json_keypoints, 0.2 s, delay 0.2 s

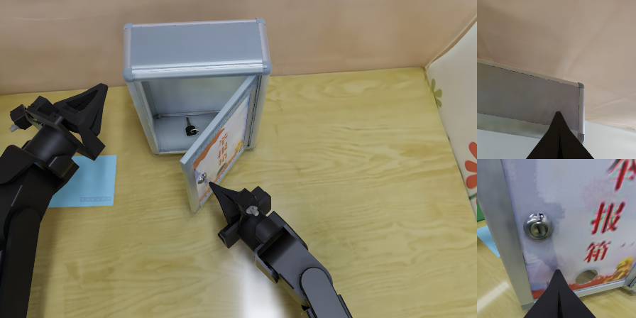R 520 -106 96, 76 62 -17, 63 -78 0, 0. L 638 61 233, 84 -54 0, 15 24 96, 0. Camera 308 -105 764, 37 -6 -93, -6 -100 5
{"right": {"points": [427.8, -180.9, 116.5, 513.2, -98.5, 96.4, 525.8, -114.0, 96.5]}, "left": {"points": [537.0, 126.1, 232.8, 639.1, 63.2, 242.8, 636.0, 58.3, 223.7]}}

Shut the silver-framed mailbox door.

{"right": {"points": [471.7, -138.5, 113.9, 564.1, -63.8, 94.2, 575.3, -80.3, 94.3]}, "left": {"points": [537.0, 126.1, 232.9, 639.2, 63.2, 243.2, 636.0, 58.2, 223.6]}}
